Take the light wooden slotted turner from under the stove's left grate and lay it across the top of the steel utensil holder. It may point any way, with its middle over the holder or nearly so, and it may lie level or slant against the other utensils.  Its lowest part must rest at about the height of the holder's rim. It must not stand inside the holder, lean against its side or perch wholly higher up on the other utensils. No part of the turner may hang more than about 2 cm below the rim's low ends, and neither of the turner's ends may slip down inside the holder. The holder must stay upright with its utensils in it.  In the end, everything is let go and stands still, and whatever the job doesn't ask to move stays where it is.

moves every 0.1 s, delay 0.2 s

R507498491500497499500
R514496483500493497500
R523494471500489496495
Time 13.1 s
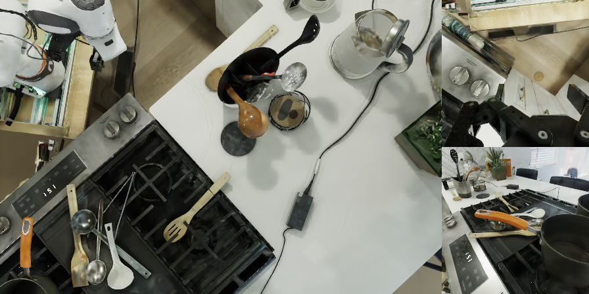C585 R418818341486599495521508597085e308740353

R529492463500486495495
R529492464500487496500
R532492462500487496500
R534492460500486495500
R536492457500484495500
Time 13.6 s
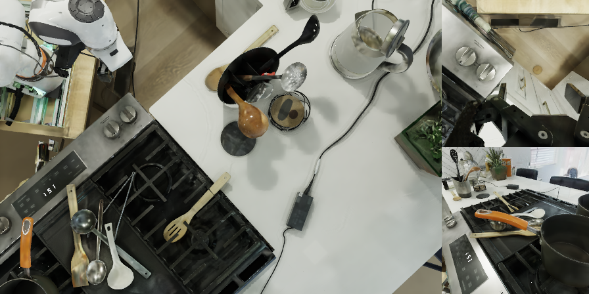C585 R425817332493600495510506599080e311739351

R529493465500487496500
R529493464500487497495
R531493462500486496495
R534493458500484495500
R529495464500487496500
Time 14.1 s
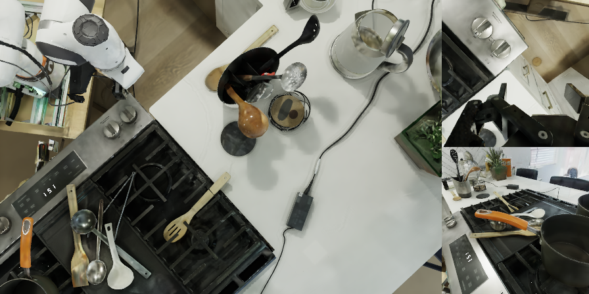C585 R435815320500600495495505600077e317736348

R530496464500487497500
R532496463500486497500
R535495459501484496500
R530496464501487496500
R531497464502487496496
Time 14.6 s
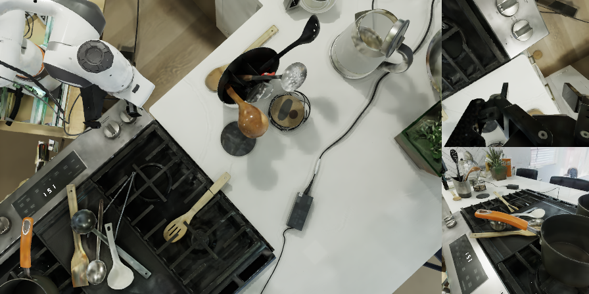C585 R444814308507600498479504598075e324734344

R534498464502486496500
R537498462503485495500
R533498467502488496500
R533500466503488496500
R535500464503487496500
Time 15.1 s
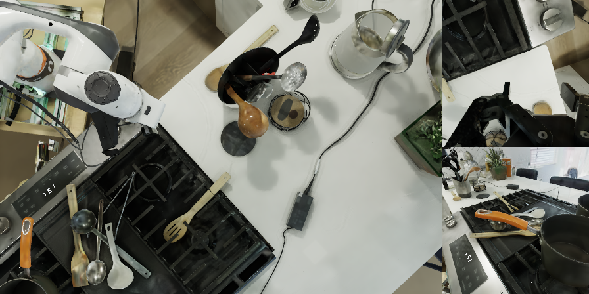C585 R452814295512599501464503593070e334732340

R538501460503486496500
R533501465502488497500
R535503464501488497495
R537504463502488497495
R539504460502487496495
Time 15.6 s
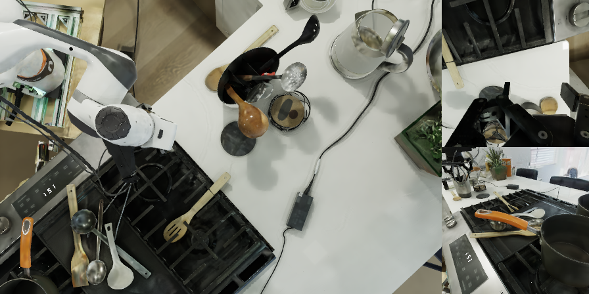C585 R460815284516598507452501588070e346732337

R532504465502489498500
R532506465502489499500
R533508465502489499500
R535509461503488499500
R529509466502490499500
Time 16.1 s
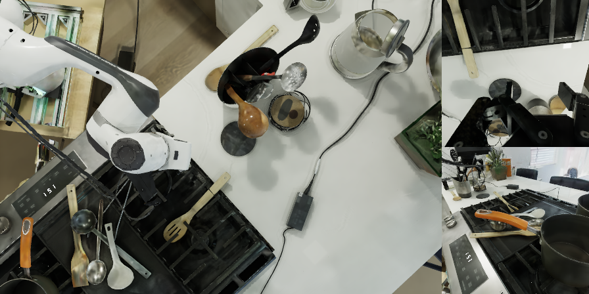C585 R471817273520597512442502581065e361734335

R531513465502491500495
R533516467502491500495
R536517465502491500500
R531515470502492500500
R531520473502493500500
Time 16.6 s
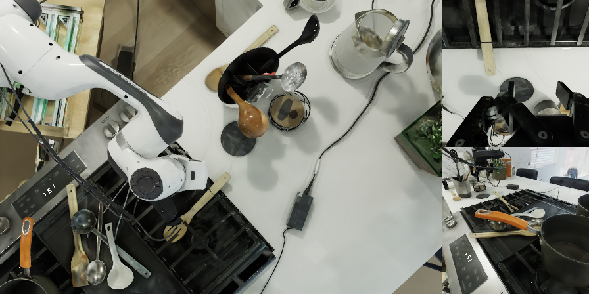C585 R482822262521596517433501575060e380741331

R532525476502494499500
R533527478502494499500
R527521482501495499500
R523521486501496500496
R519518490501497500500
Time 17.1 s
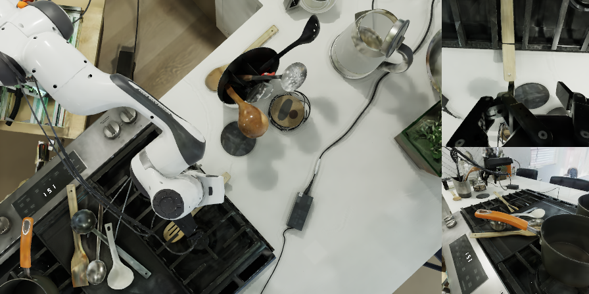C585 R491832254520596520429500571060e393750325

R517516493502497499500
R515514494502497499500
R513511494501497498500
R511508494501498498500
R511506495
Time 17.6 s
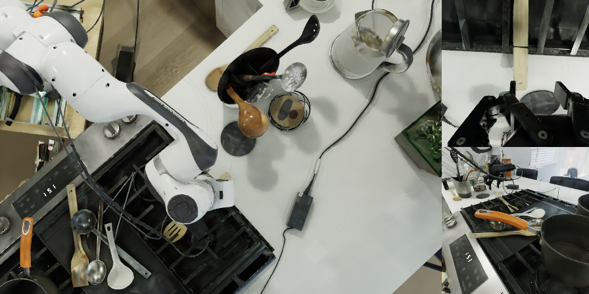C585 R496840252519596520428499569055e399756322

R510506496
R510506496
R511507495
R510506494500499497500
R510503493500499497500
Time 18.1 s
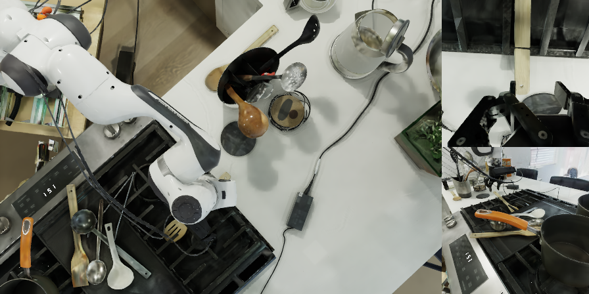C585 R497844253518596521428498569055e400758321

R509501493500499497500
R509499493500499497500
R508498493499499497500
R508498493499499497500
R507499494
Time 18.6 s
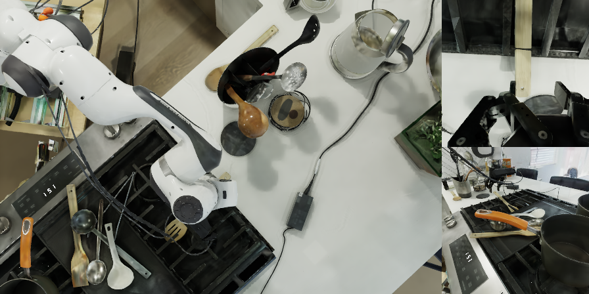C585 R497845253518596522428498569055e401759321

R505500496
R503500498
hold
hold
hold
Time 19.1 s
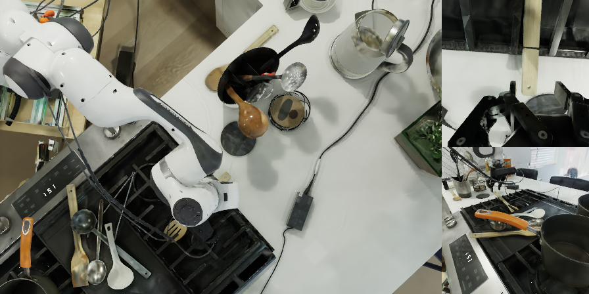C585 R499845251520596521427500568055e401760320

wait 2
R502505500
R504510499
R505512499
R505513499
R505512499
R504510500
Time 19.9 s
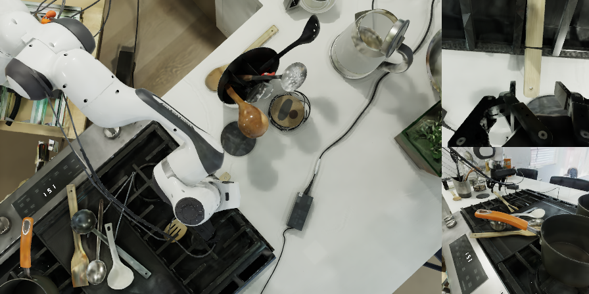C585 R500846252520596521427500568055e402760320

R504509500
R503507500
R502506500
R502505500
R501504500
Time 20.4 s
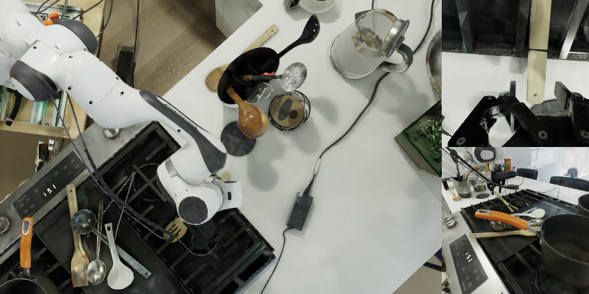C585 R502851252520596521427500568055e404762319

R501502500
hold
hold
R500500500501500500460
R500500500501500500460
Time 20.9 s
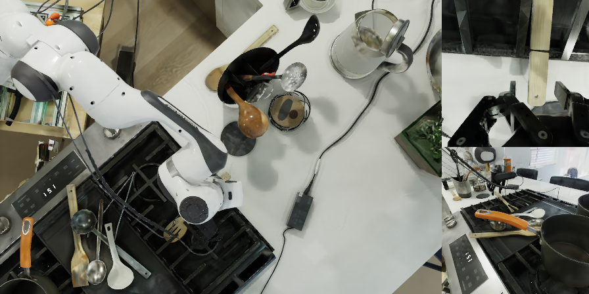C585 R502852252520596521427500568055e404763319

R500500500501500500460
R500500500500500500460
R500500501500500500467
R500500501500500500475
R500500501500500500475
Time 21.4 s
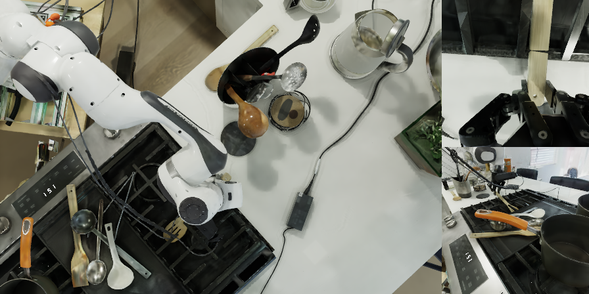C585 R502852252520596521427500569026e404763319

R500500501500500500475
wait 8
R497497498501502500490
R495494495502505499490
R492487489504510496490
R490479484506515494490
R488470479509519492490
R487463477510522490490
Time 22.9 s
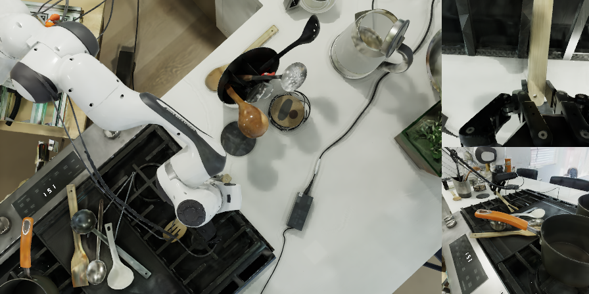C585 R502851250523595522430501571026e403763318

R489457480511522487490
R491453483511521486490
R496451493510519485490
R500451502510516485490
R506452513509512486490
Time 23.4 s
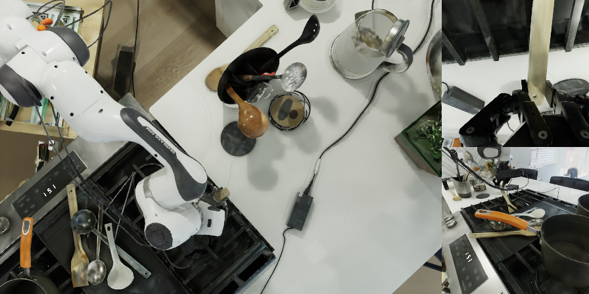C585 R501840241541588525446501584026e398759315

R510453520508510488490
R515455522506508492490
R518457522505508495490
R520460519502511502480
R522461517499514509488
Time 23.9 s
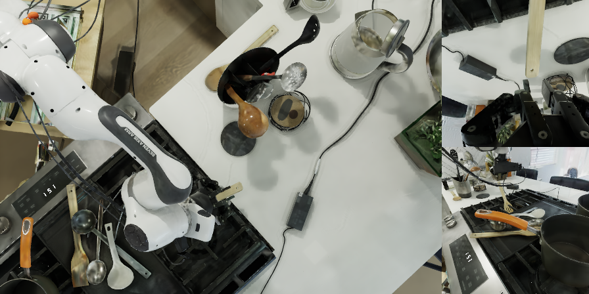C585 R507821243560576527457502590016e392753317

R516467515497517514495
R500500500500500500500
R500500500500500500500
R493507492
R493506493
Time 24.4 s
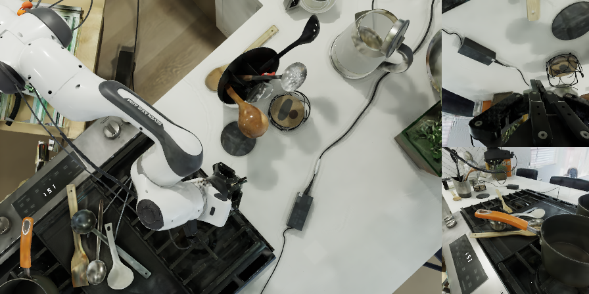C585 R515809251559578521465500594000e392750321

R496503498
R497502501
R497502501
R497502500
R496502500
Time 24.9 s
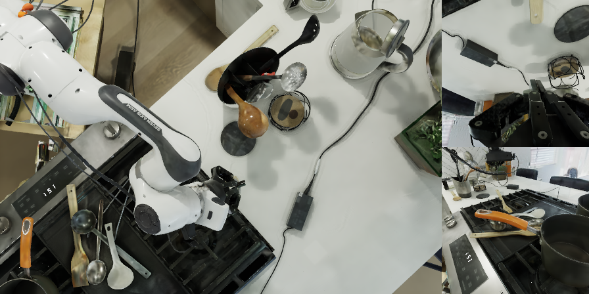C585 R514810249559578522466500594000e392751320

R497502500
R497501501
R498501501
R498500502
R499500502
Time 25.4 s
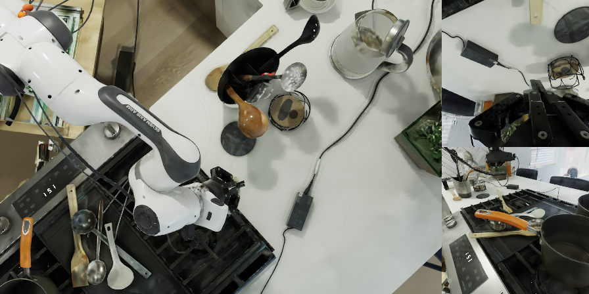C585 R514811249559578522466500594000e392751320

R499499501
R499499501
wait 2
R494507499499499503540
R488515497498497506540
R481528494496495510540
R476538491494494513540
R482533491495496511531
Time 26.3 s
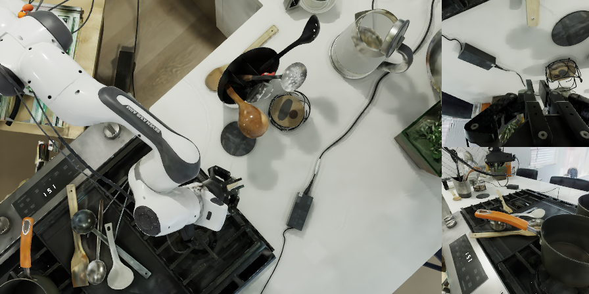C585 R513812249558578523464499593012e391751320

R483536491494496511522
R483537491494495512513
R483537491494495512500
R486534492494496510500
R490530493495497509500
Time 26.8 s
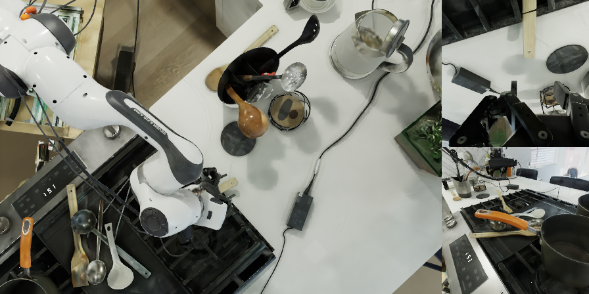C585 R505825247545587522458499591053e393752319

R493525494495497507500
R495521494495498506500
R496516495496498505500
R498514495496499504500
R500513495496500503500
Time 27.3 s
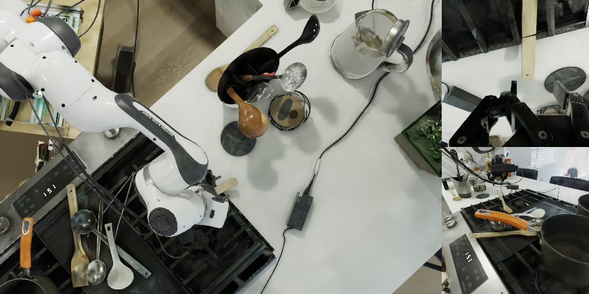C585 R501834247537590522454498589053e395755318

R500513495496500503500
R501513495496500503500
R502513495495500503500
R502510494495500502500
R502508494495500502500
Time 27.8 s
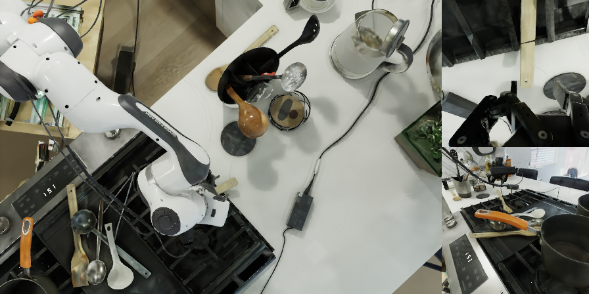C585 R501838247534591522453497588053e396755318

R502505492495501501500
R502504492495501501500
R502504492495501501500
R502504492495501501500
R502504494496501501500
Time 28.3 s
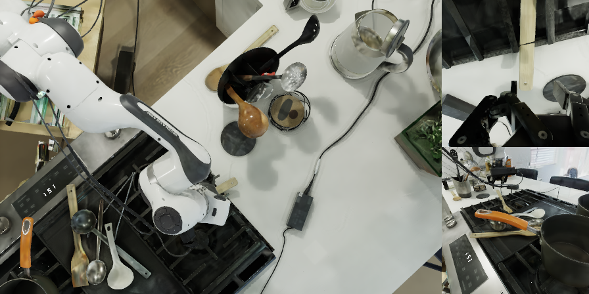C585 R501839247534592522452497588053e396756318

R502503496
R501502498
hold
hold
hold
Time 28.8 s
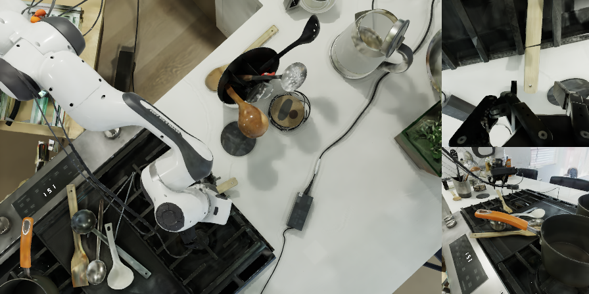C585 R501840246533593518453500588053e397756319

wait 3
R503504503500500502500
R506509505499500504500
R509516507498500505500
R512519507498499506500
R512517504498500504500
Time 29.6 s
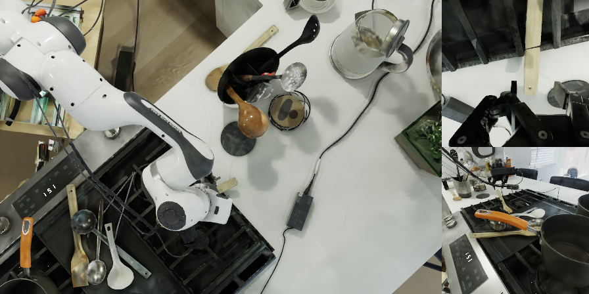C585 R501841246531593517453500588053e398757319

R511515500498500503500
R510512498
R508510497
R508508498
R508508498
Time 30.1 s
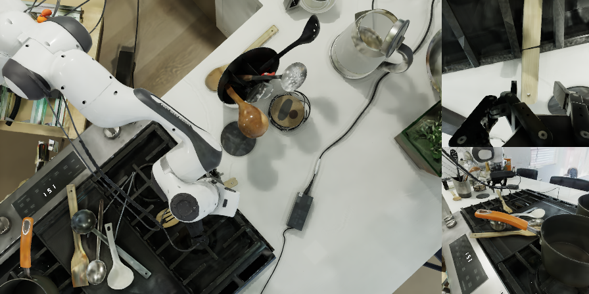C585 R503848249527595515452499588053e401759320

R508508499
R508507500
R508505500
R508504500
R508502499
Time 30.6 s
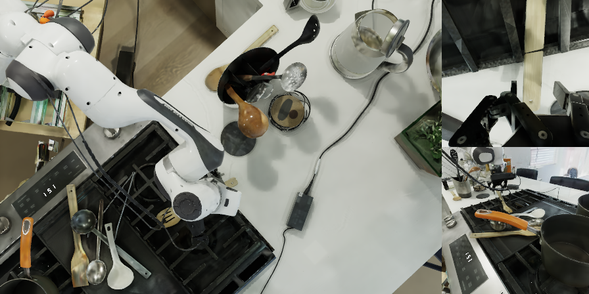C585 R504851249526595515452499588053e402760320

R507501499
R507500499
R507499499
R507499499501500499460
R507499499501500499460
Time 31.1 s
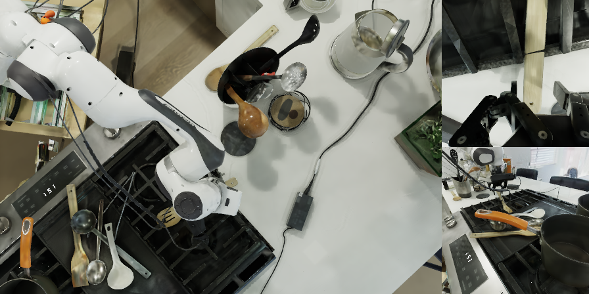C585 R504852249526596515452499588053e402761320

R506500499501500499460
R504500499501500500460
R502500499501500500470
R500500500501500500475
R499500502501500500475
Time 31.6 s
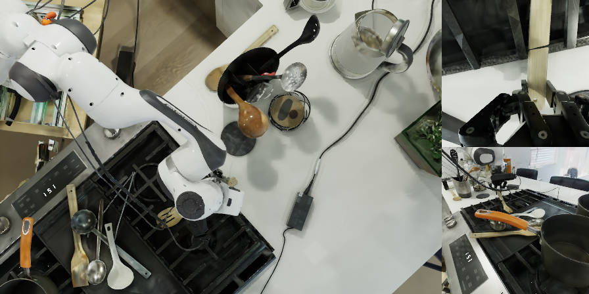C585 R506852249526595514452500588026e403762319

R499500503501500500475
R499499503
R499499503
R499499503
R499499503
R499499503
R499499502
R499499502
R499499502
R499499502
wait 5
R496494496501499499490
R493489491501499498490
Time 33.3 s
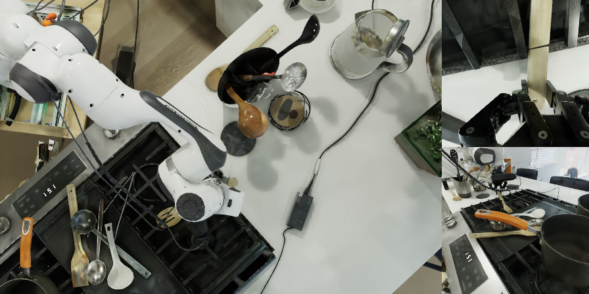C585 R506852249527595515452499588026e403762318

R488479484503499494490
R485470478504499491490
R483463477506501487490
R481459479507502484490
R483457486507503482490
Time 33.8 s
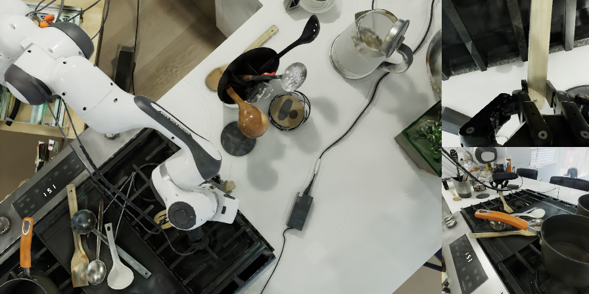C585 R504848246530594518454498589026e401761317

R484456493507504480490
R490455502507503480490
R495455508507502480490
R504457513505500483490
R510460517503499486490
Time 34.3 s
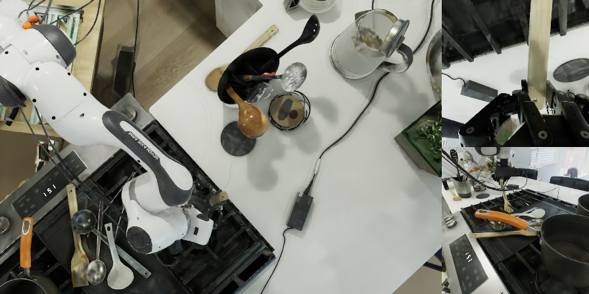C585 R500830240553581526461497592026e391754314

R517463518501499491490
R522466518499500495490
R526467516497505502490
R531466512495510507490
R528470508492514513490
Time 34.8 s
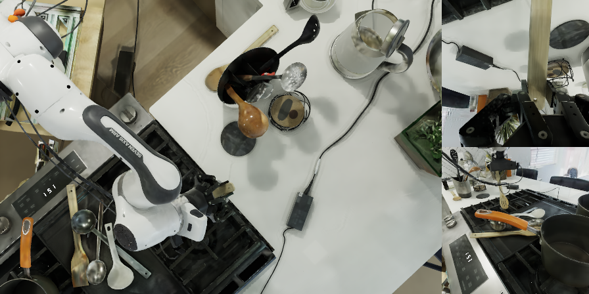C585 R506814247564570530461496592026e387749317

R524475505491518517490
R515483502491521518490
R507489500492523518490
R501494500493524516490
R496497501494524515490
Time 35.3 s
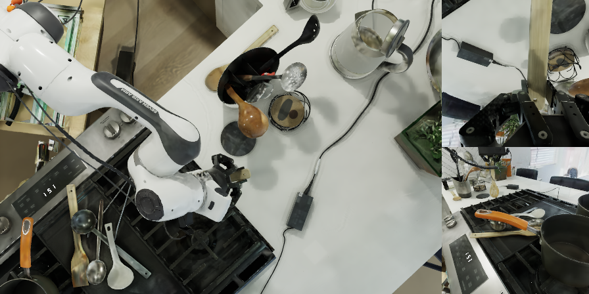C585 R515804255555582517477495597026e388747323

R494498503494525514490
R492499505495525514490
R490500507496525513490
R488501509497525513490
R486502511499525513490
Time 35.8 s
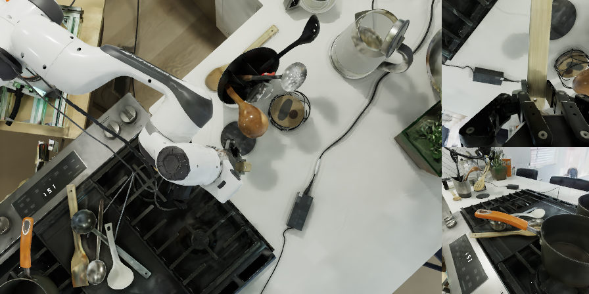C585 R514803260540592501508496600026e389746329

R485502512499526512490
R485501512500526512490
R486500513500526511490
R486500513500525511490
R487500512500525510490
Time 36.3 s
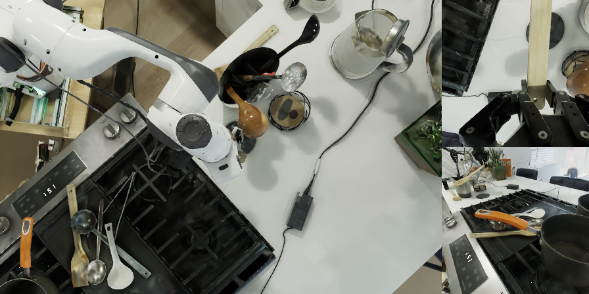C585 R509805268524597493540497592026e390745334

R488500512500526510490
R489501512500526510490
R490502512500526509490
R492503511500526509490
R493505510500526508490
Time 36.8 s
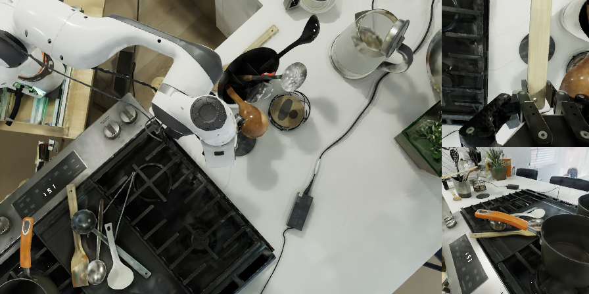C585 R504806277510599494568497574026e390745337

R494505510500526508490
R494506511500527508490
R494506512500527507490
R495506513500527506490
R496506514501527505490
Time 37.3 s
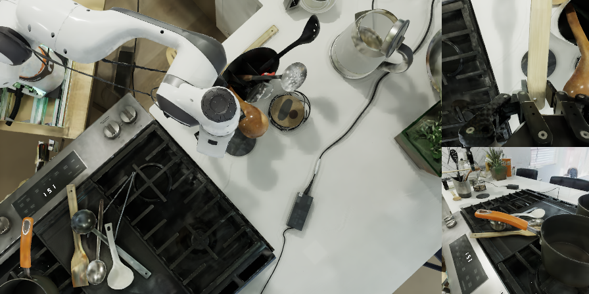C585 R499808285499600499588501547026e392746338

R495506515502527504490
R495507515502527504490
R494509515502527503490
R493510516502527503490
R492510517501527503490
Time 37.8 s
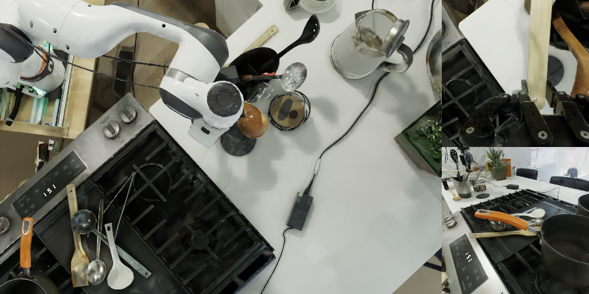C585 R497810291494600503598506518026e392746340

R490508519502528503490
R489507520502528502490
R489506519502528501490
R491504513501520500490
R493504511501518500490
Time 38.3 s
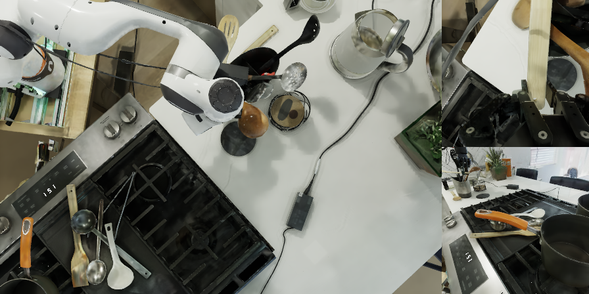C585 R494814299491599509597511480026e391745342

R495504509500517499490
R497505509500517499490
R499504506499512498490
R500504505499511498490
R500504505499512498490
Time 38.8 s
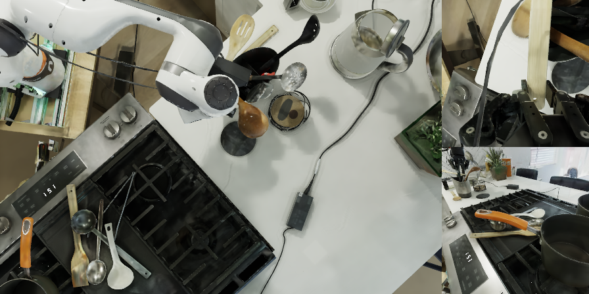C585 R491815304490599512590514458026e388743343

R500505505499513498490
R500505505500512498490
R500504504500511498490
R501503502500508498490
R502501500499505497490
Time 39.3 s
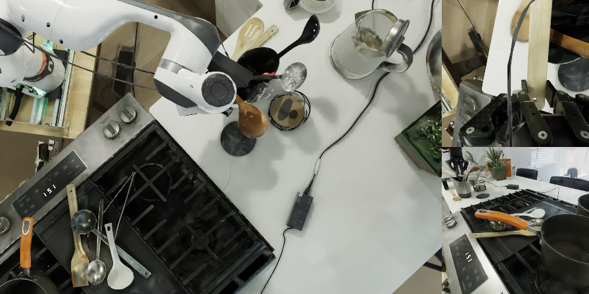C585 R490817306490599514583516446026e386742343

R503501499499503497490
R503500498499502497490
R503500498499501497490
R503501498499501497490
R502501498
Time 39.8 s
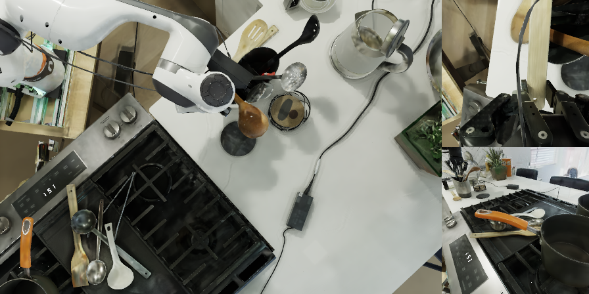C585 R490817307491599514580516442026e385741343

R501500499
hold
hold
hold
hold
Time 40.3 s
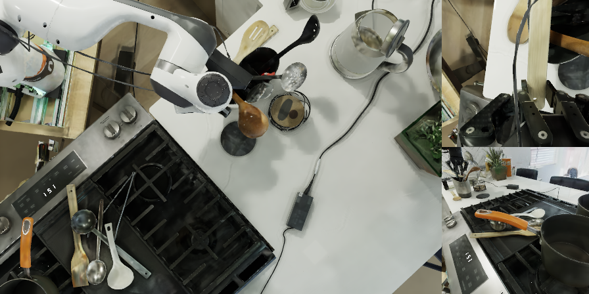C585 R490817307493599514580514441026e384741343

hold
R504507502500504500490
R506513505500507499490
R506512505500507499490
R504514504500506500490
R503514503500505500490
R503514501500504500490
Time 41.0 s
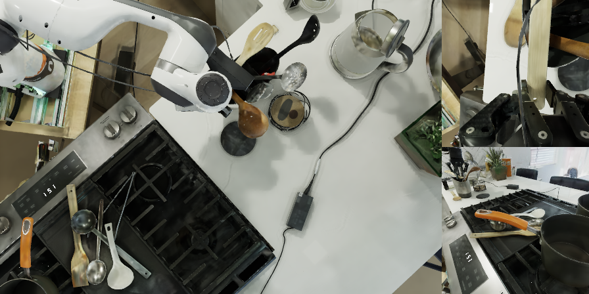C585 R491820308495599514576513437026e384741344

R503513501500504500490
R503510501
R503509500
R503510500
R503511500
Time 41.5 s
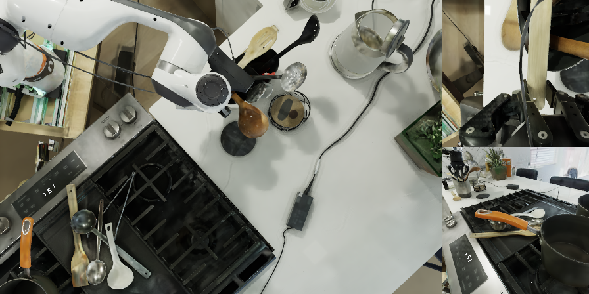C585 R492824308496599514573513433026e384741344

R503510500
R503507500
R503505500
R503504499
R503503499
